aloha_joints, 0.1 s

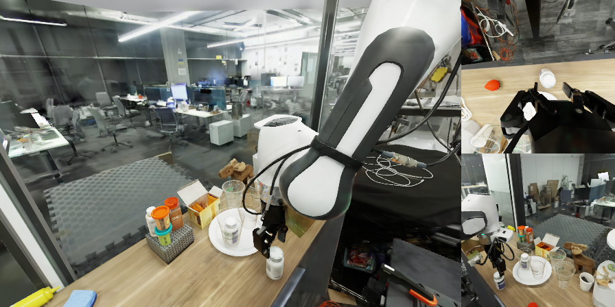R joints -2 16 7 -146 -7 161 15, 447 49 103, -2 0 -100, 8 100 0, 61. Camera 267 383 541, 64 -66 -40, -73 -68 -5
[-0.036, 0.276, 0.123, -2.544, -0.118, 2.807, 0.254, 0.74]

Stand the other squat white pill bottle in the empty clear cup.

[-0.048, 0.253, 0.131, -2.575, -0.109, 2.824, 0.234, 0.74]
